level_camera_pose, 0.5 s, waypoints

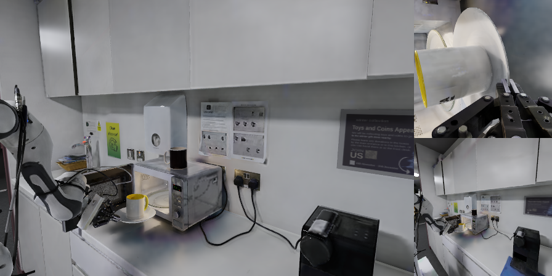R -405 510 1012, 62 58 53, -43 82 -38, 3. Camera 579, 0 14 99, 100 0 0
R399627503562558553457582462003

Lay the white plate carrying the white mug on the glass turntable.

R399621505565552556461586466000
